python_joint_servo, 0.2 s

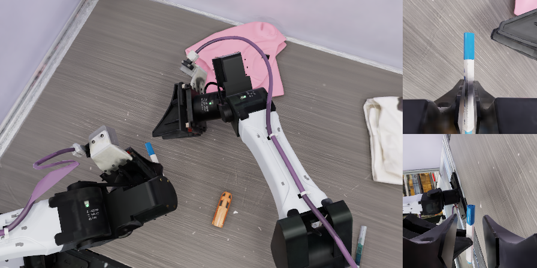R joints 37 146 128 -38 -61 27, 340 147 113, -31 87 -39, 31 -29 -91, 34. L joints -50 76 47 -36 -45 -95, 261 135 105, 73 21 -65, 61 -63 48, 11. Camera 148 -16 740, 32 12 -94, 34 -94 -1
right.servo_j([0.642, 2.544, 2.242, -0.664, -1.072, 0.472])
right.gripper.move(0.034)
left.servo_j([-0.880, 1.335, 0.825, -0.630, -0.780, -1.667])
left.gripper.move(0.011)

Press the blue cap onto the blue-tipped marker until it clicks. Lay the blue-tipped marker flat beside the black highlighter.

right.servo_j([0.586, 2.367, 2.013, -0.719, -1.052, 0.357])
left.servo_j([-0.874, 1.339, 0.831, -0.629, -0.802, -1.670])
left.gripper.move(0.000)
